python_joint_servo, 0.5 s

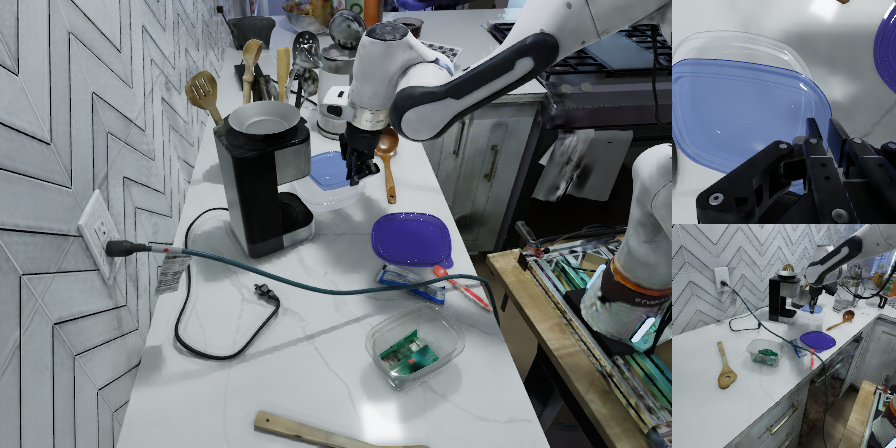R joints -16 4 -13 -120 -7 136 -42, 523 -313 102, 9 -20 -98, -28 94 -21, 14. Camera 730 491 688, -15 -74 -66, -98 21 0
arm.servo_j([-0.286, 0.078, -0.223, -2.088, -0.120, 2.371, -0.727])
arm.gripper.move(0.014)

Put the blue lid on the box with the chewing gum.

arm.servo_j([-0.274, -0.048, -0.216, -2.226, -0.247, 2.467, -0.608])
arm.gripper.move(0.000)
